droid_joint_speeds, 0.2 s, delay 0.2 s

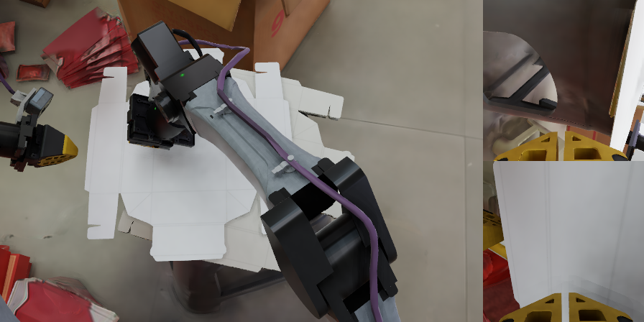R joints 41 146 123 -45 -27 38, 382 199 34, -4 56 -83, 12 -82 -56, 0. L joints 35 151 107 -82 48 42, 368 335 -20, 10 -83 -54, 10 -53 84, 0. Camera 118 7 700, 34 4 -94, 10 -99 0

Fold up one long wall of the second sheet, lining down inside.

[0.00, 0.01, 0.00, 0.01, 0.03, 0.03, 1.00, -0.02, -0.02, -0.05, 0.05, 0.01, -0.03, 1.00]
